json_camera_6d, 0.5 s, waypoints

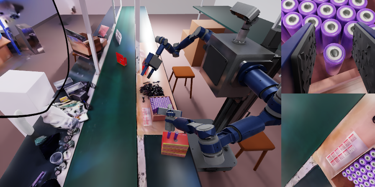R 41 -147 1145, -49 86 16, 56 17 81, 85. L 211 136 1061, 16 8 98, 97 15 -17, 27. Camera 887, 0 -75 -66
{"right": {"position": [0.041, -0.147, 1.145], "rotation": [-0.669, -0.488, 0.561, 0.558, 0.170, 0.812], "gripper": 0.085}, "left": {"position": [0.211, 0.136, 1.061], "rotation": [0.163, -0.985, 0.053, 0.974, 0.152, -0.166], "gripper": 0.027}}

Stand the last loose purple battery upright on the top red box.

{"right": {"position": [0.041, -0.147, 1.145], "rotation": [-0.669, -0.487, 0.562, 0.559, 0.170, 0.812], "gripper": 0.086}, "left": {"position": [0.210, 0.142, 1.066], "rotation": [0.164, -0.985, 0.052, 0.974, 0.154, -0.168], "gripper": 0.026}}
